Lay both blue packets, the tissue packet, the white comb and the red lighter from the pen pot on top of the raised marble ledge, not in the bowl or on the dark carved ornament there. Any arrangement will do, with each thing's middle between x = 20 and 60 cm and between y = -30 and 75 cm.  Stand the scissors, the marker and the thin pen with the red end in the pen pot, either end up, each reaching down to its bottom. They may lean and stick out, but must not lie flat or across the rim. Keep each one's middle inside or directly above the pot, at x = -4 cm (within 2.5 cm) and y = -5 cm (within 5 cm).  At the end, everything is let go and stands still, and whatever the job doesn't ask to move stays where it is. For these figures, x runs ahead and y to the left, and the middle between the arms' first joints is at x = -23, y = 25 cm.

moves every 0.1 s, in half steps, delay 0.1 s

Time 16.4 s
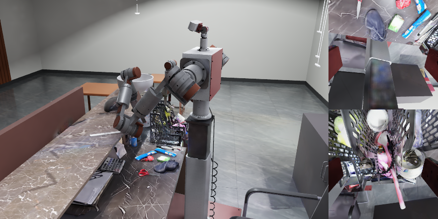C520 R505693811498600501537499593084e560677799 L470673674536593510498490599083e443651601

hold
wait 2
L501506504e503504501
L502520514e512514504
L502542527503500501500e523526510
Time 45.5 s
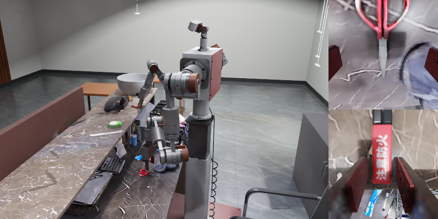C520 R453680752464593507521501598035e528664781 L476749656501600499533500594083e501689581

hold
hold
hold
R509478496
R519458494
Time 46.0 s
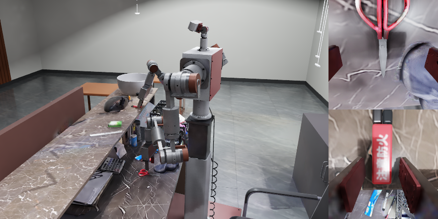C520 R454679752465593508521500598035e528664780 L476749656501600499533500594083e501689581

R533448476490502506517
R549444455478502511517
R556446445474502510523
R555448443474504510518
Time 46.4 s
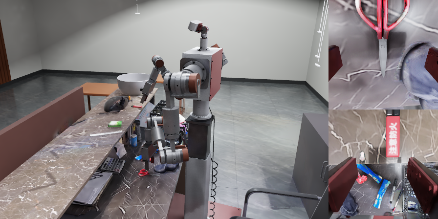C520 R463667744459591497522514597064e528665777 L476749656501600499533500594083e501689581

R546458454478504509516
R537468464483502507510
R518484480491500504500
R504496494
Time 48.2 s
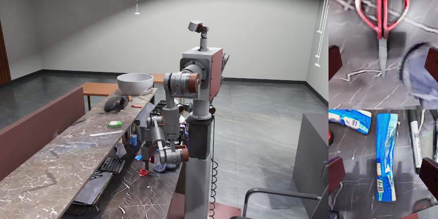C520 R507746724472594518555500583079e585690763 L476749656501600499533500594083e501689581

R506504500
hold
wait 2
R496512501501498502494
R491522504501498502494
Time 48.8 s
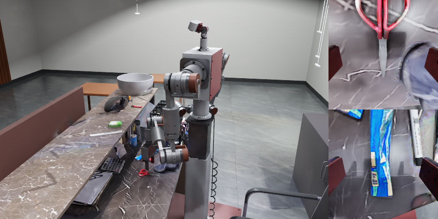C520 R506748724471594519555501583076e588691763 L476749656501600499533500594083e501689581

R490526506500498500488
R489526504500498500488
R490526506500498500488
R491526506500498500492
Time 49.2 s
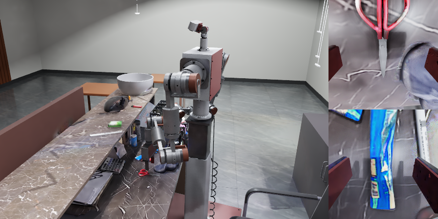C520 R504753726470594518554501584059e588691764 L476749656501600499533500594083e501689581

R493522505
R493522505
R491526506
R491526506
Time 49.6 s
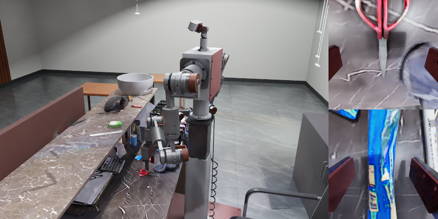C520 R502758727470594518554501584057e587691765 L476749656501600499533500594083e501689581

R491526506
R495518504
R498508501500500500494
R500502500500500500494
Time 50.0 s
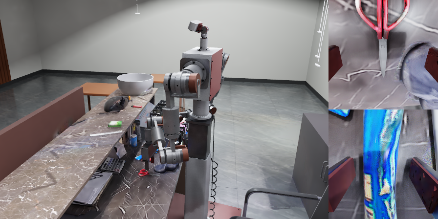C520 R501762727470594518554500584054e587691765 L476749656501600499533500594083e501689581

R500500500500500500488
R500500500500500500488
R500500500500500500488
R500500500500500500488
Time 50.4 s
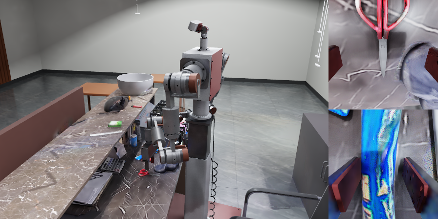C520 R501762727470594519554500584042e587691765 L476749656501600499533500594083e501689581

R500500500500500500488
R500500500500500500494
R500500500500500500494
R507476495500500500494
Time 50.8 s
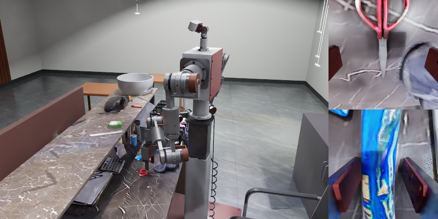C520 R501762727470594519554500584042e587691765 L476749656501600499533500594083e501689581

R514450492500500500504
R512422491496498500500
R507404495492494501500
R496394501486492502500
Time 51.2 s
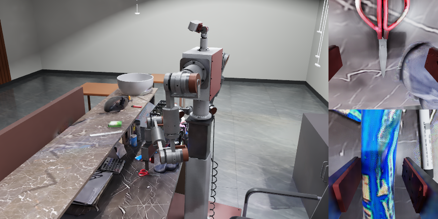C520 R504747725470594515552503586042e586690766 L476749656501600499533500594083e501689581

R488392507484492502500
R484392509484492502500
R484392509482490503500
R480392515486490502500
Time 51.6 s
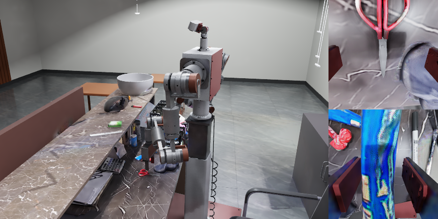C520 R501724726468595500545515588042e581689770 L476749656501600499533500594083e501689581

R477392518490492502500
R474394526494492502500
R471396531498490501500
R467398537503492501500
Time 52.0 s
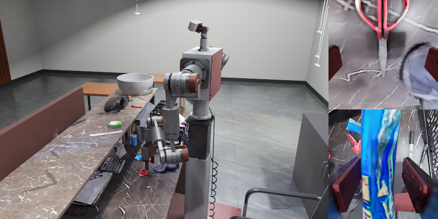C520 R495699733468595495539518590042e563685773 L476749656501600499533500594083e501689581

R466398539504492500500
R462400539503490503500
R455402539503490507500
R450408542500488511500
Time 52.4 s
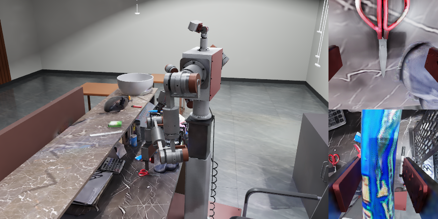C520 R489681741467594495533517593042e547678775 L476749656501600499533500594083e501689581

R445412541497486514500
R453430534496490512500
R463444526497492510500e461464544
R482472514500496504500e480478532
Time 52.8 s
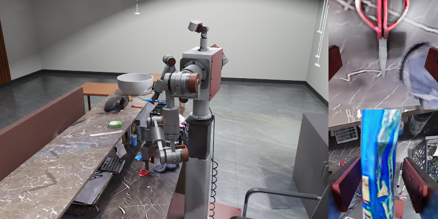C520 R479665748459591489524522595042e535670781 L476749656501600499533500594083e501689581

R494492507
hold
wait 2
R478508541503508497500e503498518
R436530636510526492500e509490555
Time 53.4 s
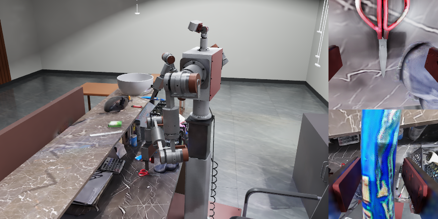C520 R477666751460591491525520595042e534667787 L476749656501600499533500594083e501689581

R420548713516542485500e515484580
R445540690516536485500e512484568
R479516588509516494500e504490533
R497502519
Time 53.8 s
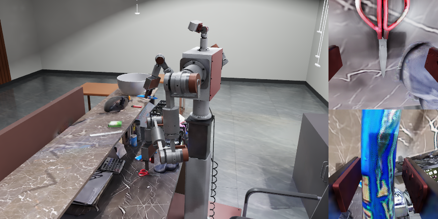C520 R465673784467594508547509588042e536665796 L476749656501600499533500594083e501689581

hold
hold
hold
R480502510502498499500e491494499
R440508533509496496500e474482495
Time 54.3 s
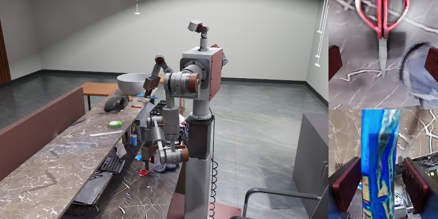C520 R462673786467594509546508588042e534663797 L476749656501600499533500594083e501689581

R415512551516496496500e464474491
R431510543514496497500e471478492
R469504519506498500500e486490497
R493500505
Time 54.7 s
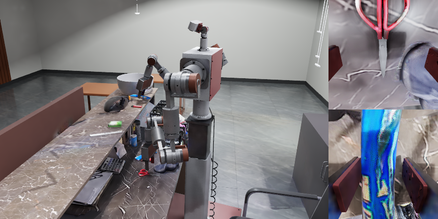C520 R451675793469594515544501590042e530661796 L476749656501600499533500594083e501689581

hold
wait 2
R500512500
R500524500
R502530499
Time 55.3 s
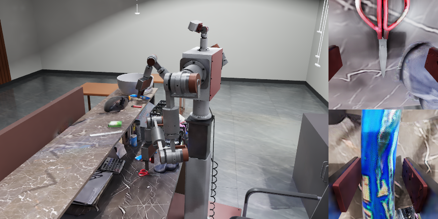C520 R450677792468594515544501590042e531662795 L476749656501600499533500594083e501689581

R502522499
R500510500499500498514
R500502500500500500514
R500500500500500500507
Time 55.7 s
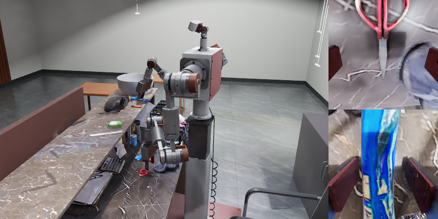C520 R450680793469594514544501590055e532663795 L476749656501600499533500594083e501689581

hold
hold
hold
R506484498
R509470496
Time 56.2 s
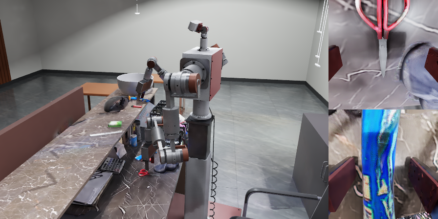C520 R451679792469594515544501590055e532662795 L476749656501600499533500594083e501689581

R512456493
R516450491
R514454492
R510462494
